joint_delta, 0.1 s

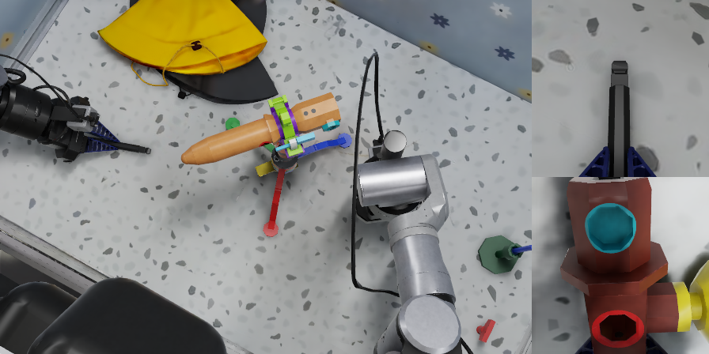R joints -71 -35 75 -53 -74 70 -90, 451 -222 15, 5 -7 -100, 60 -80 8, 26. L joints -30 70 -68 -62 162 50 -144, 318 307 14, 22 -72 -65, -95 -32 3, 13. Camera 191 -101 1317, 16 9 -98, 48 -87 0

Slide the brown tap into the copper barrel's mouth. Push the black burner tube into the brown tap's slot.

R500500500500500500500474 L501500501499501500502487
